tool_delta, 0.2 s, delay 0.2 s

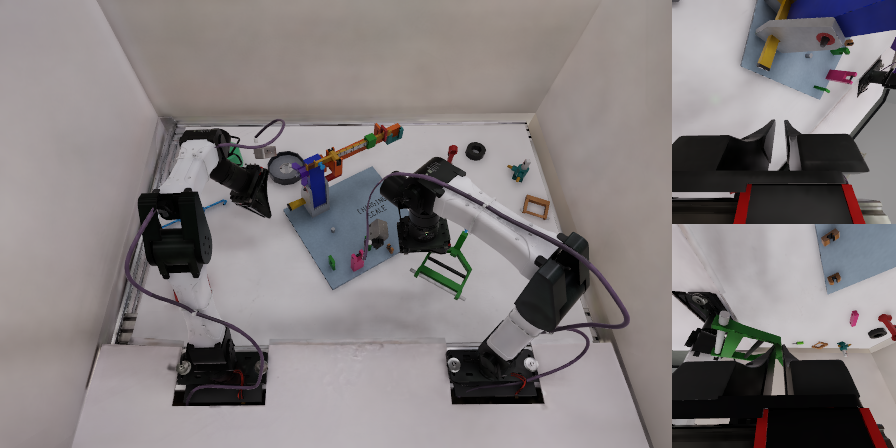R 215 772 384, 15 99 -1, -3 1 100, 9. L -185 837 523, 62 78 2, 71 -55 -45, 17. Camera 950, -1 87 50, 100 1 0

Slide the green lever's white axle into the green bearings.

R522515488495501485491 L461509517487486480501
